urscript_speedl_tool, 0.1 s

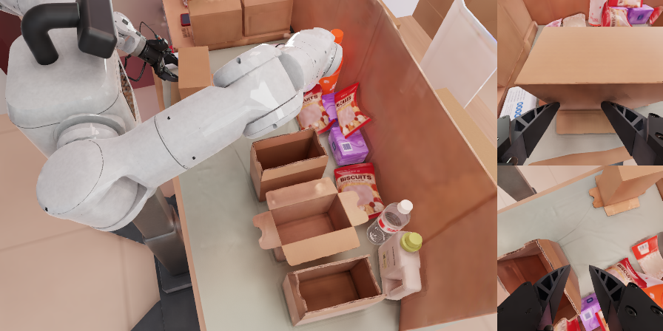R 93 754 627, -25 96 14, 22 -8 97, 34. L -262 909 954, 66 74 7, 11 -1 -99, 82. Camera 993, 0 86 51, 100 0 0

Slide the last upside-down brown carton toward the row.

speedl(in_tool([0.016, 0.036, 0.010, -0.10, 0.14, 0.32]), a=5) # right
rq_move(145) # right
speedl(in_tool([0.031, -0.009, 0.031, -0.19, -0.02, 0.18]), a=5) # left
rq_move(21) # left
